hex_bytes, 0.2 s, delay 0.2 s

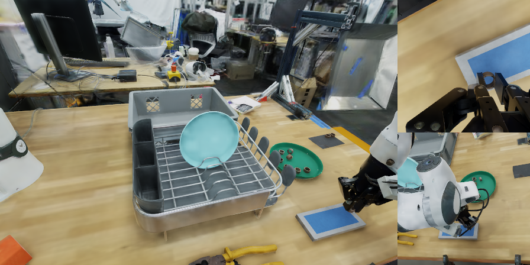R 426 430 298, 0 100 0, -98 0 18, 18. Camera 480, 3 58 81, 100 -5 0

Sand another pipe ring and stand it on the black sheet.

80A7F88407FE7FF7F9FFF
